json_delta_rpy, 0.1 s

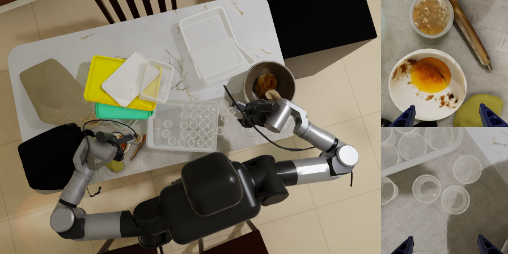R 253 -286 149, 29 32 -90, 74 -68 -1, 58. L 312 305 125, 1 -9 -100, -100 -9 0, 59. Camera 185 -8 1410, 8 -3 -100, -36 -93 0

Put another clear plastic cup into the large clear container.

{"right": {"position": {"x": 5.2, "y": 2.7, "z": -5.2}, "rotation": {"roll": 0.4, "pitch": 0.6, "yaw": -0.1}, "grip": 0.55}, "left": {"grip": 0.58}}
